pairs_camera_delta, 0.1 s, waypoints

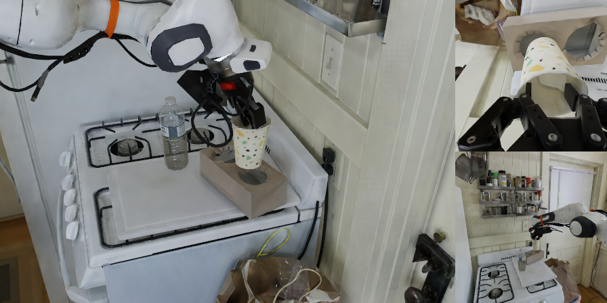R 56 -56 1069, 30 69 65, -46 -49 74, 49. Camera 779, 1 -84 -55

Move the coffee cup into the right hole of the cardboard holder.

position x=+7 y=+2 z=-4 rotation rx=-0.7 ry=-0.6 rz=+0.2
